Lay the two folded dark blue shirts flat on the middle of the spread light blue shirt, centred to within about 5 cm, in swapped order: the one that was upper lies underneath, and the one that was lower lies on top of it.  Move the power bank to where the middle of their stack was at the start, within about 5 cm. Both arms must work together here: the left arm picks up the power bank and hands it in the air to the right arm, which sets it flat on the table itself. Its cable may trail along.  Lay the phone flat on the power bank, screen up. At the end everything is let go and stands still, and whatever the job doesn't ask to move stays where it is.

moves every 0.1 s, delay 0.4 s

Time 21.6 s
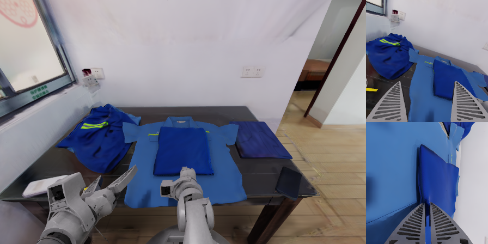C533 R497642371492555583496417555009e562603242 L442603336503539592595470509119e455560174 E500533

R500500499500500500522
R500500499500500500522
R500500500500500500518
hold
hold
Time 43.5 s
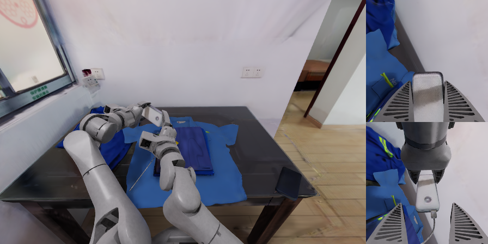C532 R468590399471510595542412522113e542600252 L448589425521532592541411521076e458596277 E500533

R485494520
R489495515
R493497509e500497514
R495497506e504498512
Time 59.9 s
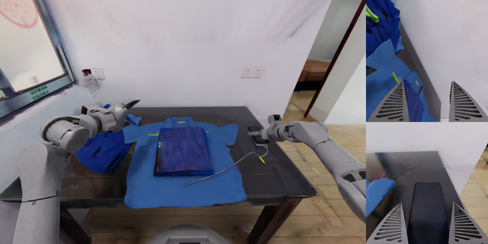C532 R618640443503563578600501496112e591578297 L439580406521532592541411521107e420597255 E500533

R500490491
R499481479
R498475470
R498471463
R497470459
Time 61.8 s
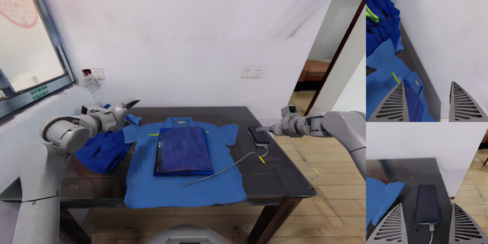C532 R618619425503563578600501496113e601582282 L439580406521532592541411521107e420597255 E500533

hold
hold
hold
hold
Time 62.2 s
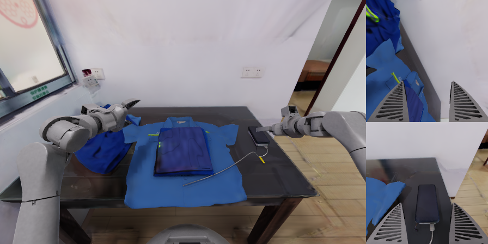C532 R618619425503563578600501496113e601582282 L439580406521532592541411521107e420597255 E500533

hold
hold
hold
hold
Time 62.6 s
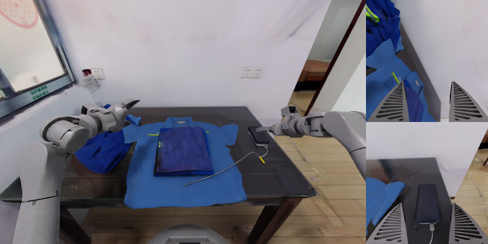C532 R618619425503563578600501496113e601582282 L439580406521532592541411521107e420597255 E500533

hold
hold
hold
hold
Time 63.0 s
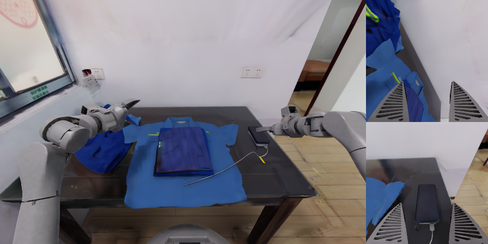C532 R618619425503563578600501496113e601582282 L439580406521532592541411521107e420597255 E500533

done
